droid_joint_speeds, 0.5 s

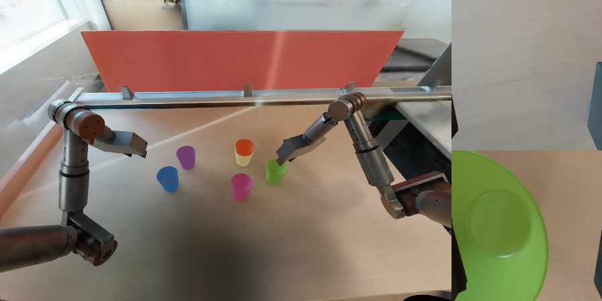R joints -54 67 78 -100 42 111 9, 627 -248 108, 19 23 -95, 45 -88 -12, 43. L joints -116 -97 107 -123 1 125 -20, 619 299 155, 39 -15 -91, -18 -98 9, 46. Torso joints 465. Base. Head 0 47. Camera 153 1 678, 67 -3 -74, -2 -100 2

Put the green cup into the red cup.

[-0.11, 0.00, -0.03, 0.04, -0.04, -0.14, -0.04, 0.39, 0.00, 0.00, 0.00, 0.00, 0.00, 0.00, 0.00, 0.38, 0.000, 0.000, 0.000, 0.000, 0.00, 0.00]
